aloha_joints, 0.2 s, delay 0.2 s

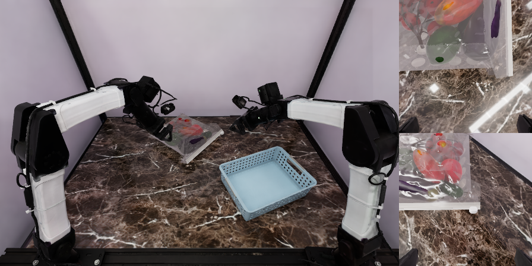R joints 25 113 88 -21 -21 -20, 477 -151 159, 49 58 -65, 76 -65 0, 94. L joints -28 111 103 -59 6 10, 396 167 171, 27 -28 -92, -64 -77 4, 94. Camera -180 8 658, 77 1 -64, 0 -100 -1
[-0.495, 1.936, 1.796, -1.038, 0.111, 0.173, 1.00, 0.440, 1.966, 1.541, -0.359, -0.374, -0.353, 0.99]

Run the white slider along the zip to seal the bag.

[-0.510, 1.841, 1.775, -1.037, 0.084, 0.148, 1.00, 0.439, 1.969, 1.549, -0.367, -0.383, -0.359, 1.00]
